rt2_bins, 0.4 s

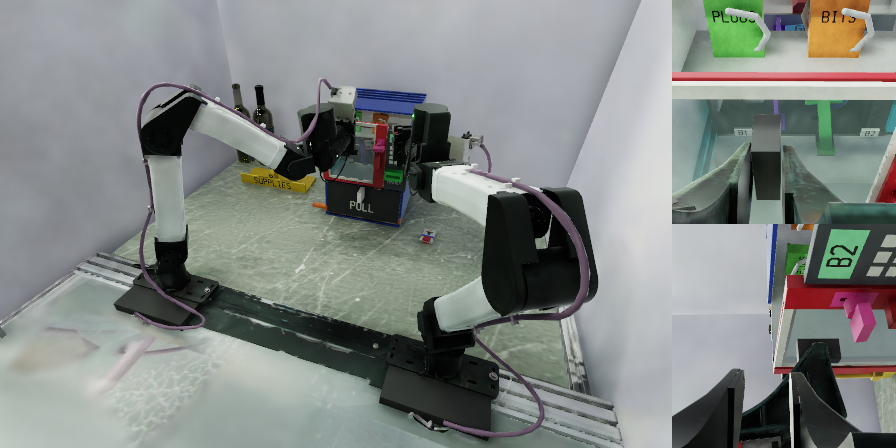R 331 -124 325, 96 26 -6, -5 -7 -100, 18. L 397 14 280, 100 3 7, 3 -100 -1, 12. Camera -447 -266 627, 77 29 -58, 35 -94 0

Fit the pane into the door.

0 128 128 128 128 128 128 204 128 129 132 126 125 130 182
